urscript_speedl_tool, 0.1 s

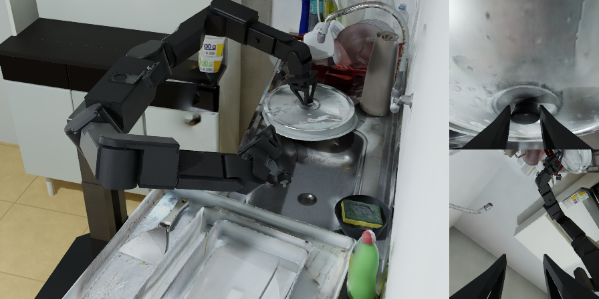R 103 882 1299, 26 -9 96, -63 74 24, 43. L 284 1116 1847, 22 96 -17, 61 0 80, 33. Base. Camera 1181, 0 58 81, 100 0 0

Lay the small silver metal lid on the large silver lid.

speedl(in_tool([0.000, 0.000, 0.000, 0.00, 0.00, 0.00]), a=5) # right
rq_move(144) # right
speedl(in_tool([-0.001, 0.016, 0.002, -0.02, -0.07, -0.04]), a=5) # left
rq_move(255) # left
set_base([0.000, 0.000, 0.00])
